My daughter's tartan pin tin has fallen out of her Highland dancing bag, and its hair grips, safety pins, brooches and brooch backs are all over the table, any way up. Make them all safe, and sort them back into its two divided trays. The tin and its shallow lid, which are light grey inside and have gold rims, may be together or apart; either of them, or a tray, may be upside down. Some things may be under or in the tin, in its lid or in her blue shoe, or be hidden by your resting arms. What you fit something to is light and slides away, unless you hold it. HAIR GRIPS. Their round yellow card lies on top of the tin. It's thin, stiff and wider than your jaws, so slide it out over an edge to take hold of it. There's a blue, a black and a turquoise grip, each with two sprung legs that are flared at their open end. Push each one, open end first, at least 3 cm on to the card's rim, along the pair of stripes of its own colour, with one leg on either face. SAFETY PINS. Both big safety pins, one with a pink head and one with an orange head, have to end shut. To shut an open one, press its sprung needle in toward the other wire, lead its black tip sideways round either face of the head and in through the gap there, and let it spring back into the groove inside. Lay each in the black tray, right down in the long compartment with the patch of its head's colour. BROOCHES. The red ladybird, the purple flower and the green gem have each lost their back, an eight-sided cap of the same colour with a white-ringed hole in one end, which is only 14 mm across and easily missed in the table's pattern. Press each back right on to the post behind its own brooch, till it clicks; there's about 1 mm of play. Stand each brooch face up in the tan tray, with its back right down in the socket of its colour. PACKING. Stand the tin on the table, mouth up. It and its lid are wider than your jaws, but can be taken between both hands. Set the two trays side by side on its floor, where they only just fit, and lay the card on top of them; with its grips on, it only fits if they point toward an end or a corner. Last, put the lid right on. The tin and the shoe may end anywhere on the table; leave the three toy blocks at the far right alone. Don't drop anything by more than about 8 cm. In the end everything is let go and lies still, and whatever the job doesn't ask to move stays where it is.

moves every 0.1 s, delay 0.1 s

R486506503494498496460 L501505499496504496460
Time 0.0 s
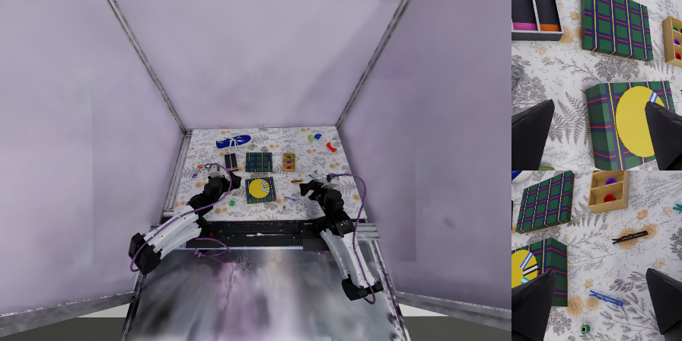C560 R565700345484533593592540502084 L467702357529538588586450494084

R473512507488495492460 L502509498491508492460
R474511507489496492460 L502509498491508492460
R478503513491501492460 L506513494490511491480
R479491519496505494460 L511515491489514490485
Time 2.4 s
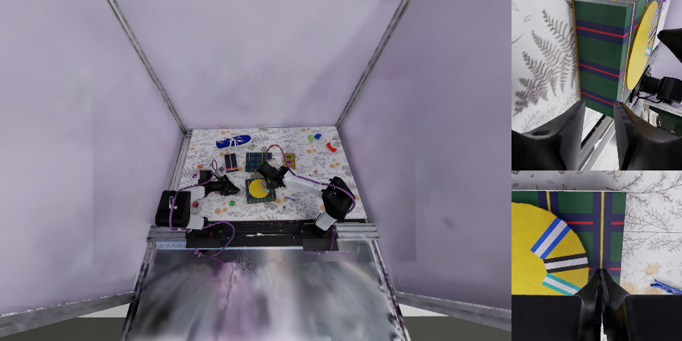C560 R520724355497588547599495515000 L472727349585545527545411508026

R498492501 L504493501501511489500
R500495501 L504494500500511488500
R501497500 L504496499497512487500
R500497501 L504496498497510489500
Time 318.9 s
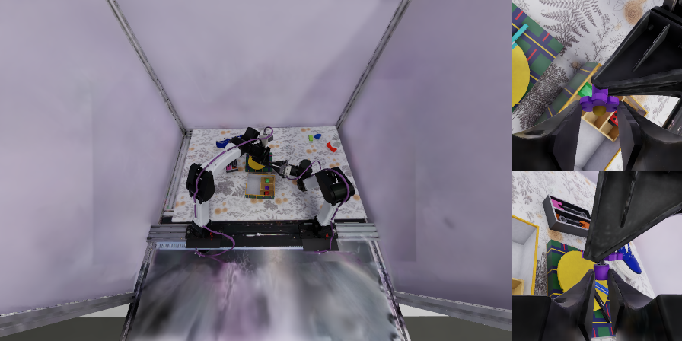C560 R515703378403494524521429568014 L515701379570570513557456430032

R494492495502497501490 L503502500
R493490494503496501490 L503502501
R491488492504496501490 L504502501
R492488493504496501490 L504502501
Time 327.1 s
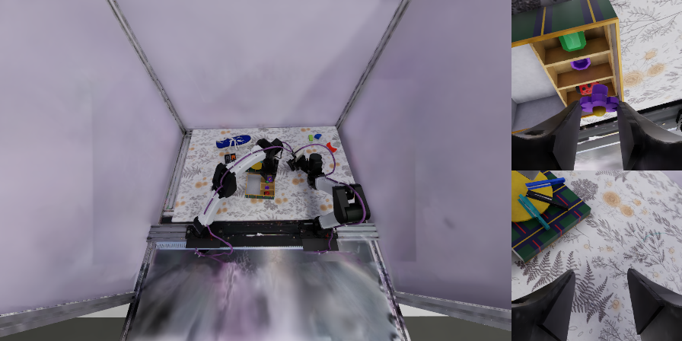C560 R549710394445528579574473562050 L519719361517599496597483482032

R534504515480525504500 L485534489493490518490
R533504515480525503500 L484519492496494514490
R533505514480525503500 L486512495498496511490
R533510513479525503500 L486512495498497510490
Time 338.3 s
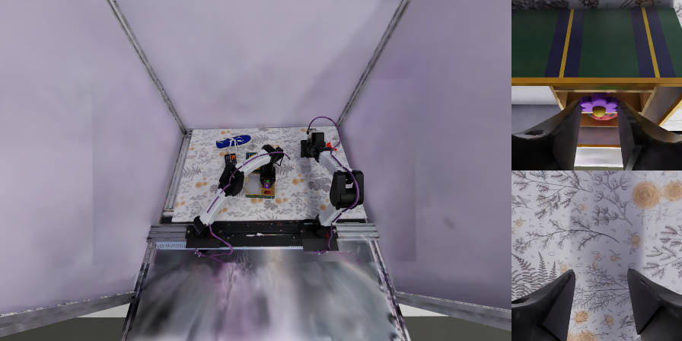C560 R575715406498571570600497506050 L515733359500599486600500494032

L502498502
L502498502
L502498502
L502498502
L502498502
L502498502
L503499500
L505500499
L506501499
L505502499501501500490
L504503500
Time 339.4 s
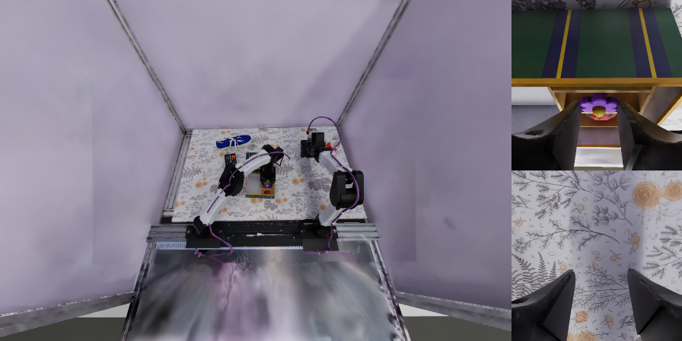C560 R575715406498571570600497506050 L515733359500599486600499494032

L503505500
L502508499
L502510498499501502490
L501511498
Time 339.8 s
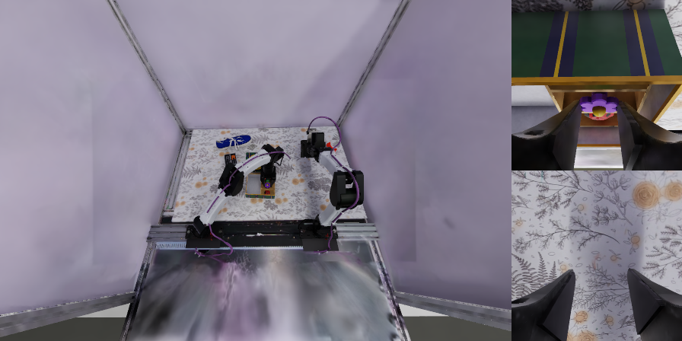C560 R575715406498571570600497506050 L516732359501599487600498494032

L501512498
L500511497
L500511497
L500511497
L501511497
L500511497
L500511497
L500511497
L500511497
L500510497
L500510497
L500510496
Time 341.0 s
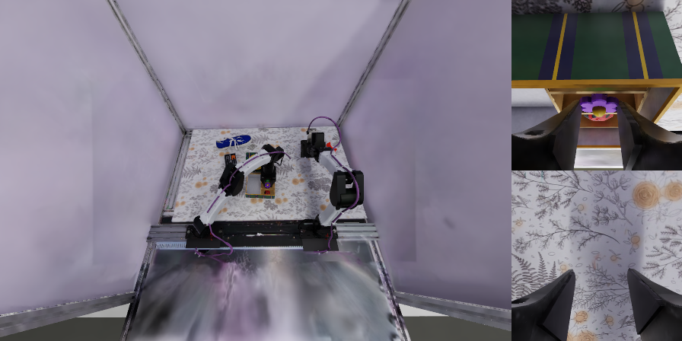C560 R575715406498571570600497506050 L516733360501599486600498494032

L500510496
L500510496
L499512496498500503490
L498513495498500503490
L498515495497500503490
L498516495497501503490
L498518494497501504490
L497519495497500504490
L497520494497500504490
L497522494496500505490
L497522494496501505490
L497522494496501505490
L497522494497501504490
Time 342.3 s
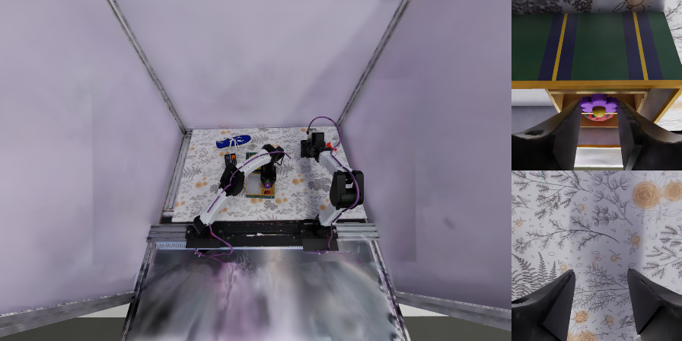C560 R575715406498571570600497506050 L516733360500599486600499494032

L497522494497500504490
L497522494497500504490
L497522494497500504490
L497522494497501504490
L497522494497501504490
L497522494497500504490
L497522494497500504490
L497522494497500504490
L497521494497500504490
L497521494497501504490
L500500500500500500490
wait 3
L500501499
L500500498499500500490
L500500497
L499499496498500500490
L499500496
L499500497
L500500497
L500500497
L500500497
L500500497
L500500497
L500500497
L499499498
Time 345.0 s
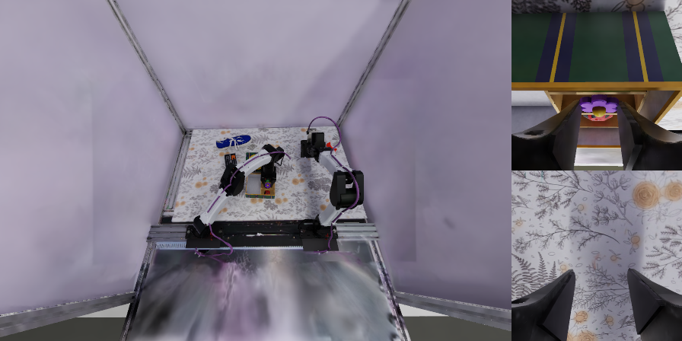C560 R575715406498571570600497506050 L516733359500599485600499494032

L500495501
L500494502
L499493502
L499493502
L500495502
L500496502500500500490
L499498501
L499500501
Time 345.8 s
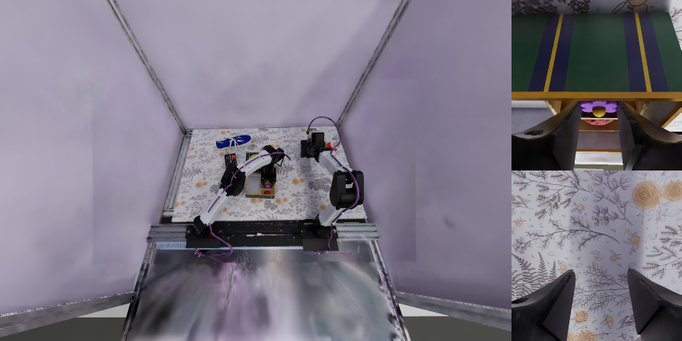C560 R575715406498571570600497506050 L516734358500599484600499494032

L499501501
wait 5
L498503502499499501490
L498505502
L498507502498499502490
L498508501
L499507501
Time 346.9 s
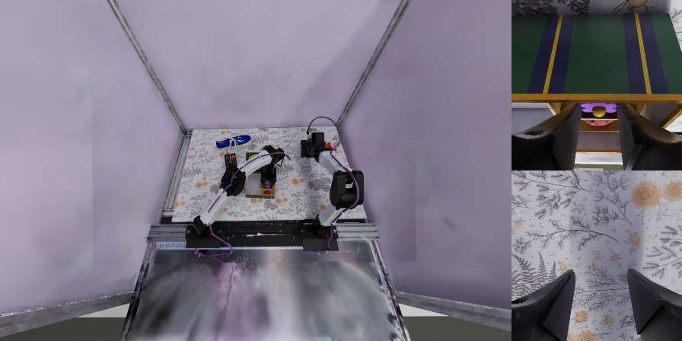C560 R575715406498571570600497506050 L516735358499599483600500494032

L499503501
L499502501
L499502501
L499503501
L499502501
L499502501
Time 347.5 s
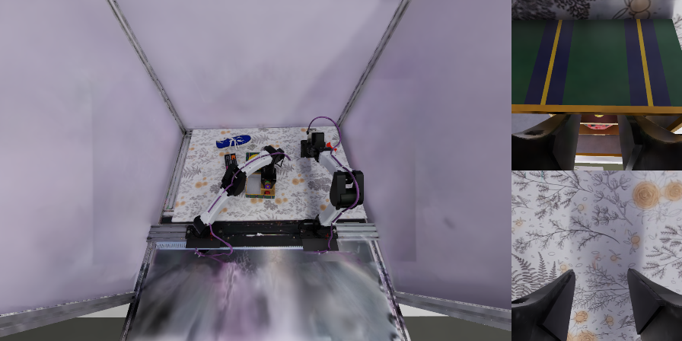C560 R575715406498571570600497506050 L516736358499598482600500494032

L499502501
L499502501
L499502501
L499502501
L499502501
L499502501
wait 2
L500501500500500501514
L500500500500500501506
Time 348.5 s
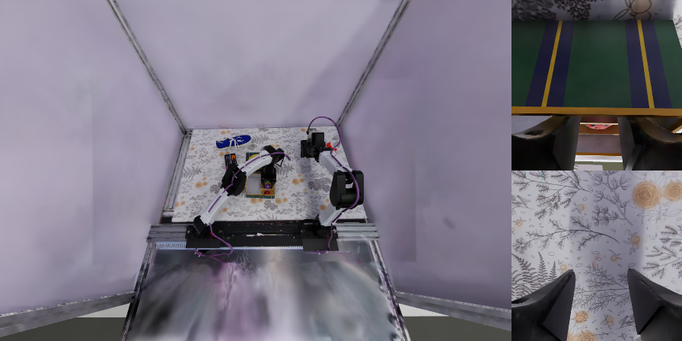C560 R575715406498571570600497506050 L516736358499598482600500495032

L500500500500500501506
L499498501
L499494501
L499490501
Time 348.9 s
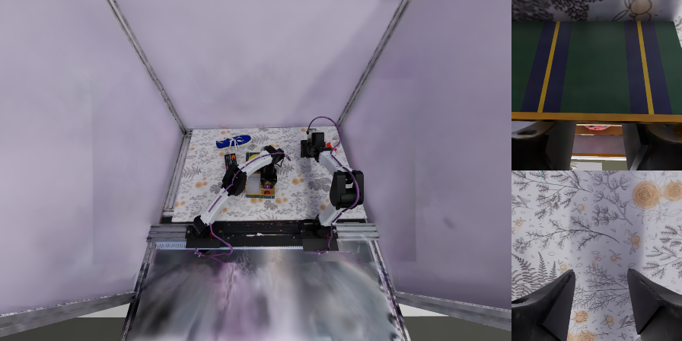C560 R575715406498571570600497506050 L516736358499598480600500495038

L499486501
L499482501
L499468500508501499500
L498456498513501499500
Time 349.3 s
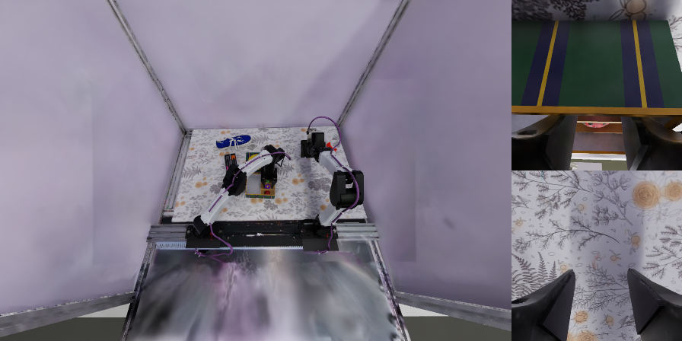C560 R575715406498571570600497506050 L517735359499598481600500495038

L487453506515499500511
L479447518518497498511
L473447527518496496509
L479460523515497497500
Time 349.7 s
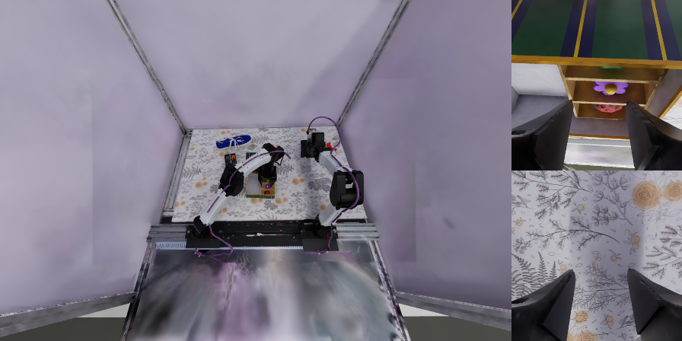C560 R575715406498571570600497506050 L512728359496599489600504496049

L474470528514496497500
L471476529514497498500
L466477529514497498500
L465472535517498497500
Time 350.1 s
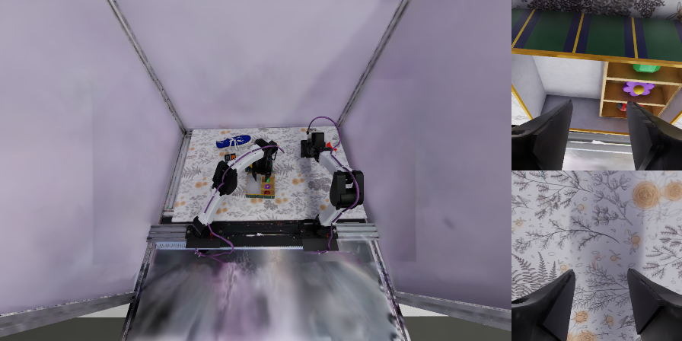C560 R575715406498571570600497506050 L504725366495600495600505502049

L465470538518498496500
L465472538519499497500
L465476537518499497500
L465479537518499498500
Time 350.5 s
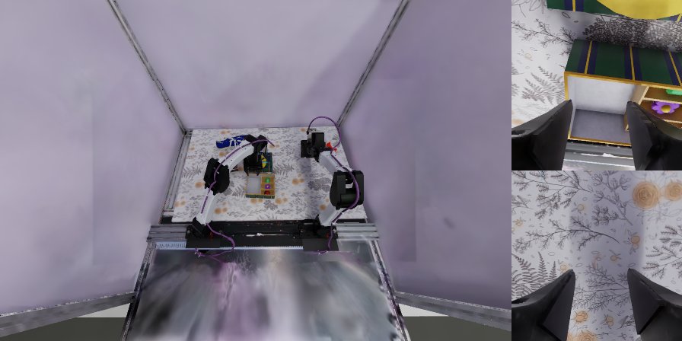C560 R575715406498571570600497506050 L490722376495600505600505508050

L465479537518499498500
L465480538518499498500
L465480538519499498500
L465480539519499499500
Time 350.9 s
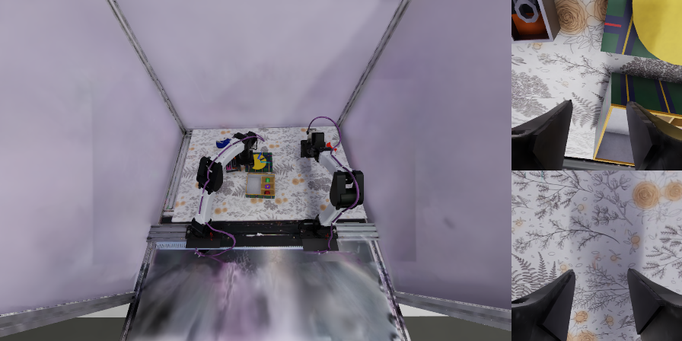C560 R575715406498571570600497506050 L480723384494599512599504513050

L465481539519499499500
L466482540520499499500
L468483537519499499500
L476481530517500499500
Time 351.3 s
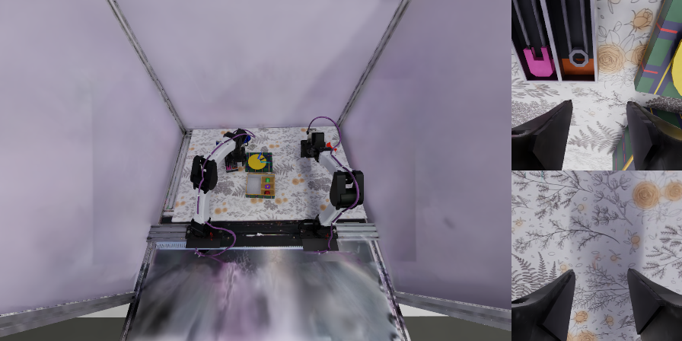C560 R575715406498571570600497506050 L468725393493598520598503517050

L482481528517500499500
L486482525517500500500
L487482523516500500500
L488481522515500500500
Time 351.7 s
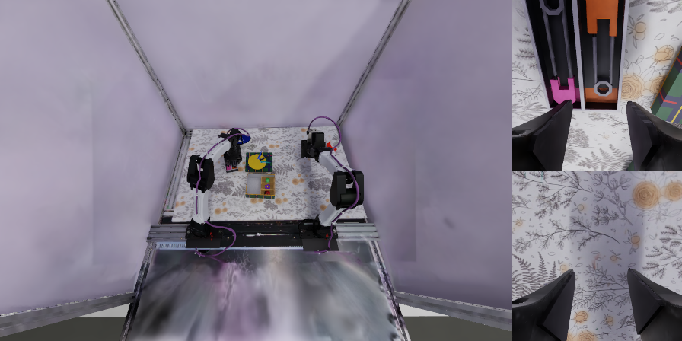C560 R575715406498571570600497506050 L462728398492596526598503519050

L489479521515500499500
L490479519514500499500
L491478517513500500500
L492477517513500500500
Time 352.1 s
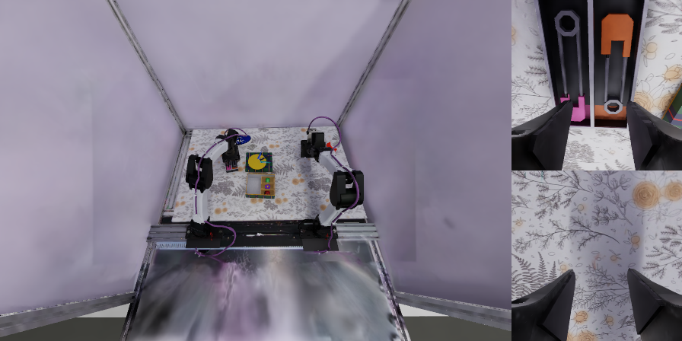C560 R575715406498571570600497506050 L459730401492595530598502521050

L493477517513500500500
L493478515512500500500
L494477513511500500500
L496475512511501500500
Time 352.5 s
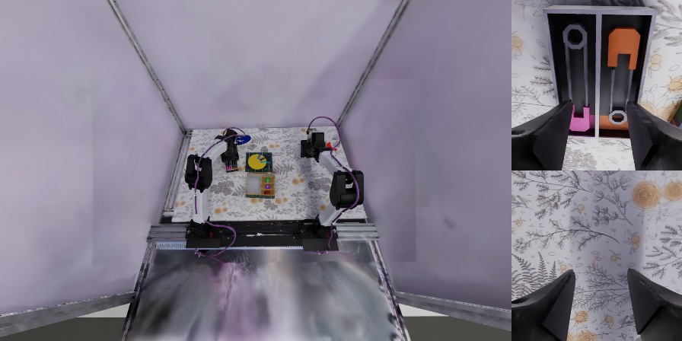C560 R575715406498571570600497506050 L457731403492594532598501522050

L497475510510501500500
L498475509510501500500
L498475509510501500500
L498475509510501500500
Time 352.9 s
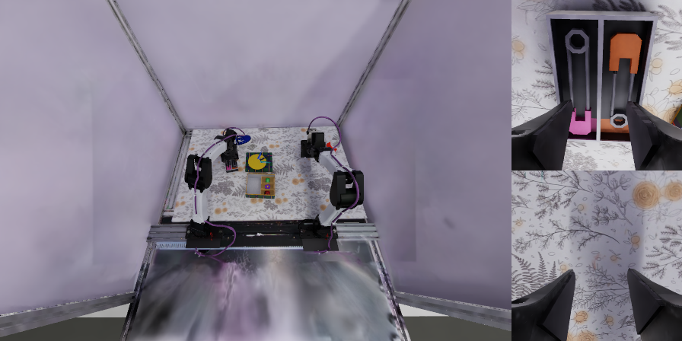C560 R575715406498571570600497506050 L457731403492594533598501521050

L499475508509500500500
L499480508507500500500
L500489505504500500500
hold
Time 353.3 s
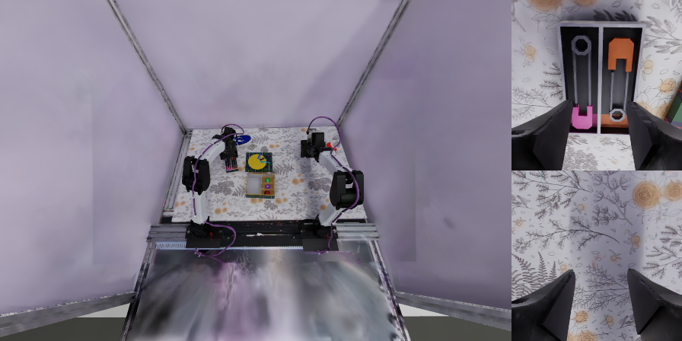C560 R575715406498571570600497506050 L456724405492590542598499521050

L500504500
L500504499
L501504499
L501504499
L500504499
L500504499
L501503499
L500503499
L500503499
L500511500498500500461
L500516500498501500461
